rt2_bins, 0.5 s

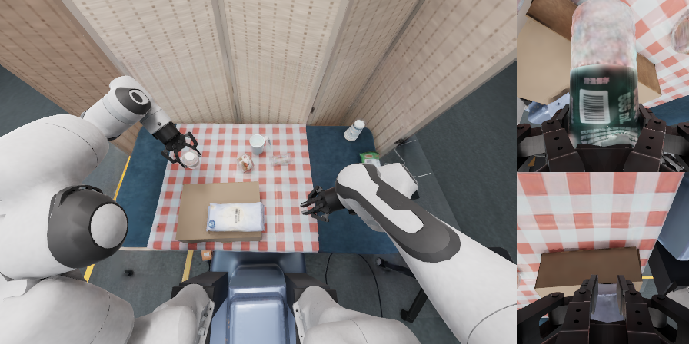R 351 -194 210, -10 60 -80, -100 -4 9, 20. L 537 261 244, -47 -51 -72, 72 -69 3, 58. Camera 207 -21 873, 40 1 -91, 1 -100 -1

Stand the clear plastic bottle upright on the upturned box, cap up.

0 128 128 128 128 128 128 196 85 130 128 91 163 126 203
